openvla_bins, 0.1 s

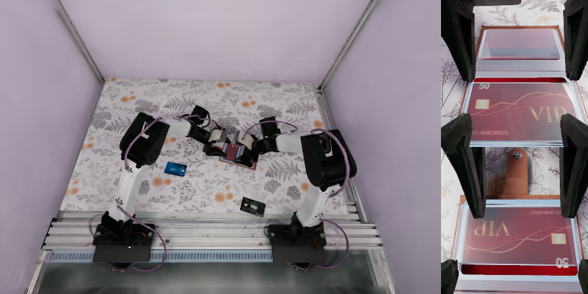R 77 22 942, -70 20 68, 26 -83 50, 89. L 25 5 951, 84 44 32, -26 84 -48, 66. Camera 850, 4 -49 -87

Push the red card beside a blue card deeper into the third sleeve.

128 128 129 128 128 128 241 128 128 128 128 128 128 178
